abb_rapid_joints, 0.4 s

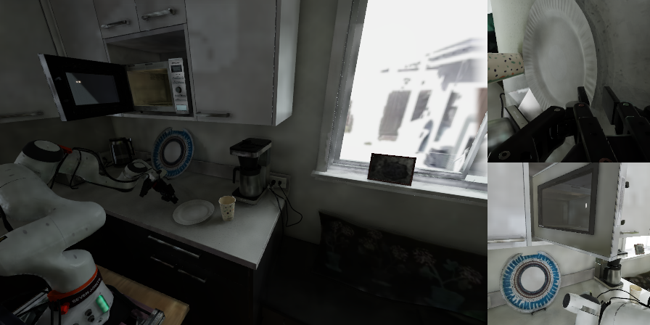R joints -96 -60 114 -110 3 114 22, 529 64 43, -6 -83 -55, 4 55 -83, 22. Camera -188 -683 644, 86 36 -36, 38 -92 -2
MoveAbsJ [-96.1,-60.3,113.8,-110.3,2.6,114.1,22.1], vmax, fine, tool0;
g_MoveTo 21.7;

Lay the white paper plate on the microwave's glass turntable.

MoveAbsJ [-95.8,-59.9,113.8,-110.8,2.6,114.2,22.1], vmax, fine, tool0;
